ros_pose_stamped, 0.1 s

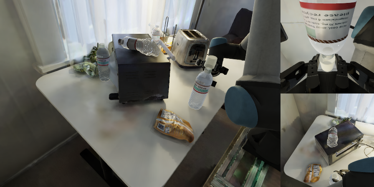R 301 -5 209, -15 88 46, -99 -17 0, 37. Camera 138 570 476, 52 -59 -62, -72 -69 6
pose: {position: {x: 0.3011, y: -0.0053, z: 0.2089}, orientation: {x: -0.398, y: 0.335, z: 0.653, w: 0.551}}
gripper: {position: 0.0375}

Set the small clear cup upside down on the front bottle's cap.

pose: {position: {x: 0.3002, y: -0.0057, z: 0.1864}, orientation: {x: -0.399, y: 0.334, z: 0.653, w: 0.549}}
gripper: {position: 0.0373}
